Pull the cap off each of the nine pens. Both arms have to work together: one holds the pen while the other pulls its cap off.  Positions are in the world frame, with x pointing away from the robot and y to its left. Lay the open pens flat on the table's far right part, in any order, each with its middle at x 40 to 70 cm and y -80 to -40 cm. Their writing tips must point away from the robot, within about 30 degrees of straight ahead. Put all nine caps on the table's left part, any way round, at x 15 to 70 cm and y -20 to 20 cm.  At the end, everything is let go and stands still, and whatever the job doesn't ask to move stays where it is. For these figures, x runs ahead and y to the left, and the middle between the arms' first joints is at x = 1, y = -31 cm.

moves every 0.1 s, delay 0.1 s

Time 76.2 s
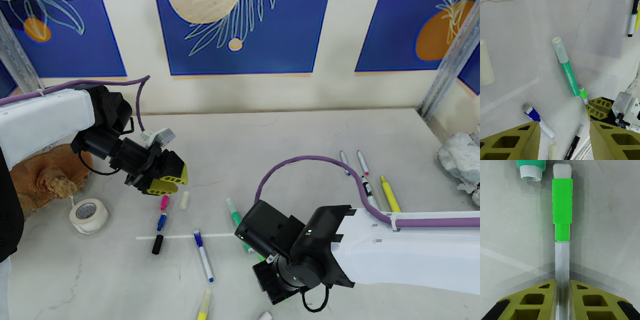C547 R517635301491597522590499543008 L471611340574567493567426496034

R496446521497515526493
R495448525497518532493
R491458524495519536493
R487466522495518538493
R485472521495517539493 L511498499500500497500
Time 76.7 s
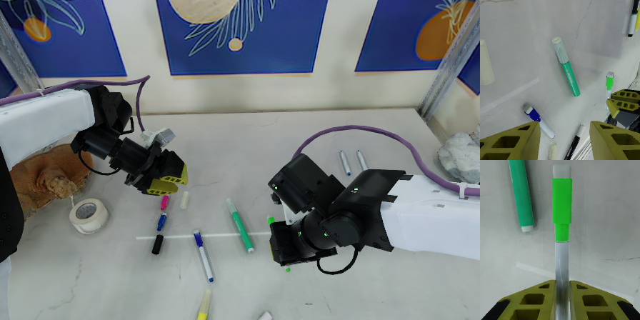C547 R519623310474594523595520524008 L471611340574567493567426496034

R483470523497517539493 L522496498499500493500
R481466523500515537493 L543493495498500486505
R480463522502513535493 L561490491496500480505
R481462519504510530493 L577488487495500475500
R483463517504507526493 L582482488496500473500
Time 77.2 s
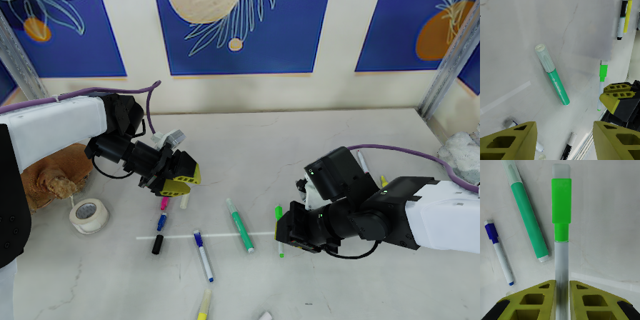C547 R519623317449583524585553496008 L477612341578562493562422496038

R485465513505503519493 L576481493498499476500
R488467509506501515493 L570478498502498480500
R490471505506499511493 L560479501504498485500
R492474504506499509493 L553482500504498488500
R493475503505498508493 L544482500504499490500
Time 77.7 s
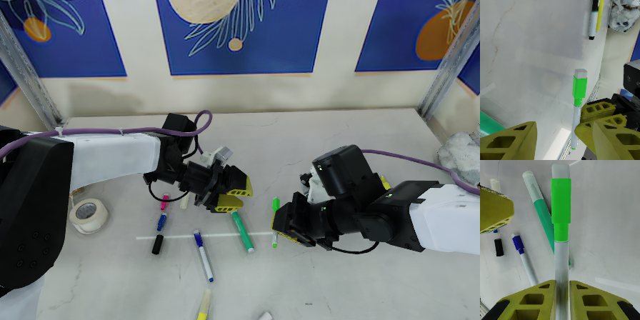C547 R517620320440575528575565489008 L506617336589545490546411503038

R493475503506498508493 L537487499503499492500
R494478503505498507493 L528490498502499494500
R496485502504499504493 L523496497501499496500
R498495501 L515499496
L510501496
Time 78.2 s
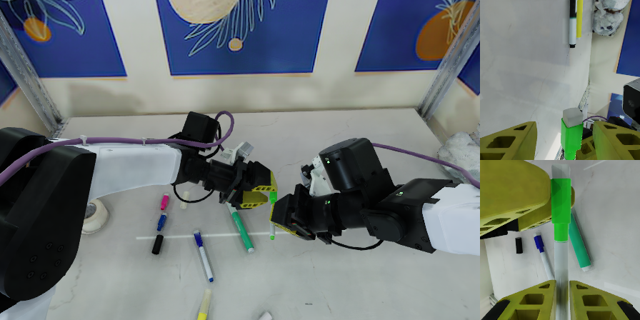C547 R515613321434569531571571493008 L518614337592539492539408500038

R500502499 L506503496
R500502499 L505503495
L505504494
L504503495
L503500497
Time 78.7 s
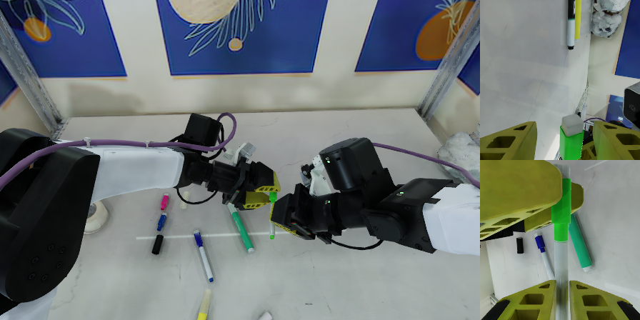C547 R515613321434569531570571493008 L519614337592539493539408500038

L502498499
hold
hold
hold
hold
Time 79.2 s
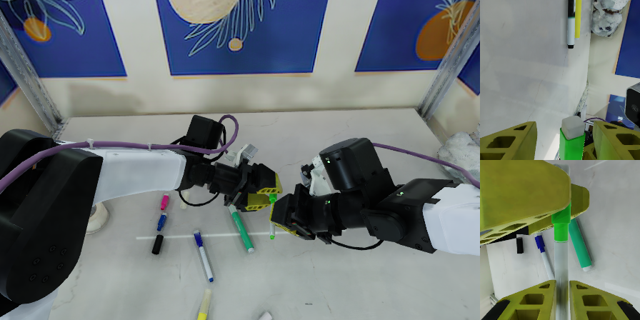C547 R515613321434569531570571493008 L520615337592539493539408500038

hold
L499499500500500500461
L499499500501500500461
L499499501501500501484
R500500500500500500493 L498499502500500501486
R497502495498497501493 L496499507502498502486
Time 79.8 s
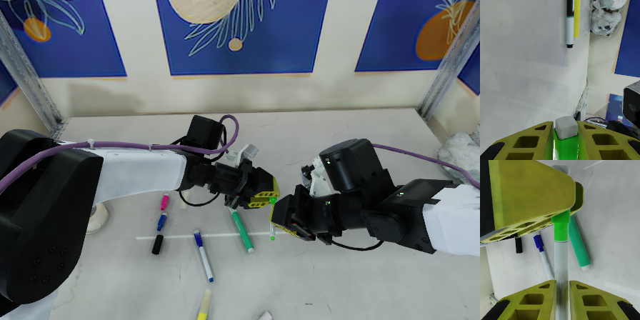C547 R515614321434569530571571493008 L520615336592538493538408500014

R494503489496495502493 L494500513504496503486
R491505483494493503493 L492500519506495504490
R488506477492490504493 L490500524507493505490
R489506478492490504493 L492499522507494504490
R489506479492491503493 L493499521507494504490
R489505479492491503493 L493498521507494504490
R490505479492491503493 L493498521507494504490
R490505479492491503493 L493498521507494504490
R490505479492491503493 L493498521507494504490
R490505480493491503493 L493498520506494503490
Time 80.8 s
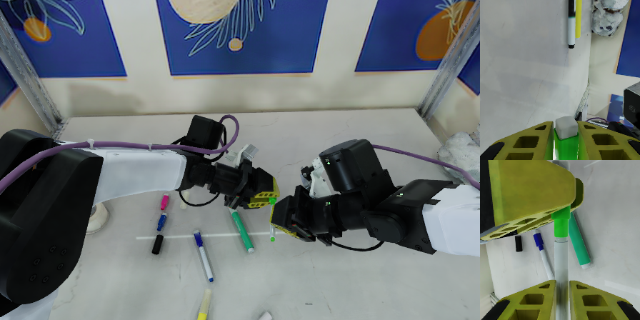C547 R515614320434569529570571493008 L520615336592539493539408499014

R494504488496495502493 L496497511503498501490
R501506499 L501497499
R505506503 L505497494499503498490
R505505504500502498493 L504499492498503498490
R505503504501502498493 L503500492497503498490
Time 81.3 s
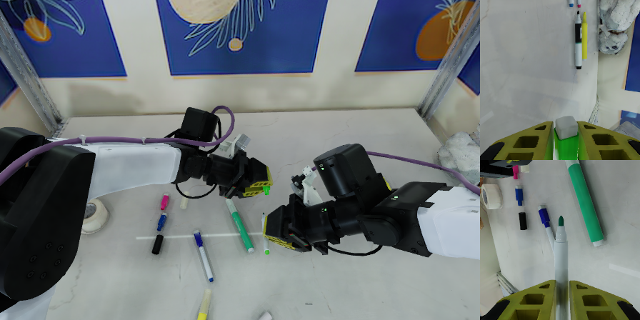C547 R511614314428567518568573494008 L517615344590544504544410495014

R503502504 L502500493497503498490
R503502504 L501500494497502498490
R503502503 L501501495498502499490
R503502503 L501502496
R502501503 L500502497
